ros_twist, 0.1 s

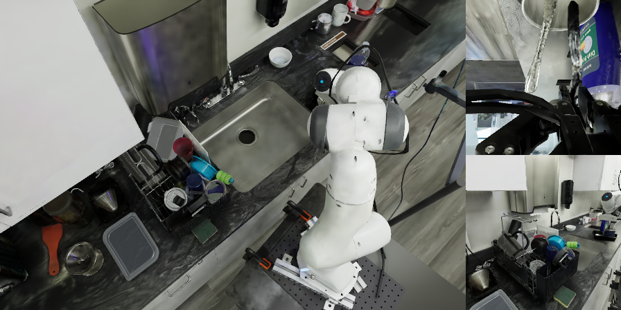R 318 -654 212, -11 -80 -59, 99 -13 0, 12. Camera 98 344 1251, 31 -33 -89, -74 -67 -1

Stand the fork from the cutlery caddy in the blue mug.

twist: {linear: {x: 0.002, y: 0.021, z: -0.101}, angular: {x: -0.01, y: -0.05, z: -0.01}}
gripper: {position: 0.000}
